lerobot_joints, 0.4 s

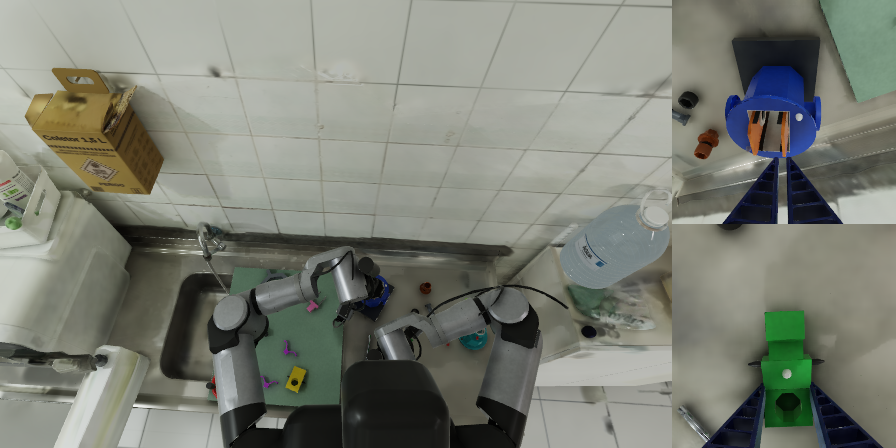R joints -94 -49 90 -134 -72 83 67, 245 -120 14, 18 -19 -97, -73 -68 -1, 38. L joints -88 37 -55 -96 75 84 -133, 424 -41 136, 21 -23 -95, 56 82 -7, 9. Camera 58 50 1170, 48 0 -88, -2 -100 -1
{"right_j1.pos": -93.8, "right_j2.pos": -48.7, "right_j3.pos": 90.5, "right_j4.pos": -134.0, "right_j5.pos": -72.0, "right_j6.pos": 83.1, "right_j7.pos": 67.4, "right_grip.pos": 37, "left_j1.pos": -87.7, "left_j2.pos": 37.3, "left_j3.pos": -55.4, "left_j4.pos": -95.5, "left_j5.pos": 75.2, "left_j6.pos": 84.5, "left_j7.pos": -133.5, "left_grip.pos": 9}

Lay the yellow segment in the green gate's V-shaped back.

{"right_j1.pos": -93.8, "right_j2.pos": -48.7, "right_j3.pos": 90.6, "right_j4.pos": -134.0, "right_j5.pos": -71.9, "right_j6.pos": 83.1, "right_j7.pos": 67.4, "right_grip.pos": 47, "left_j1.pos": -87.7, "left_j2.pos": 37.3, "left_j3.pos": -55.4, "left_j4.pos": -95.5, "left_j5.pos": 75.2, "left_j6.pos": 84.5, "left_j7.pos": -133.5, "left_grip.pos": 8}
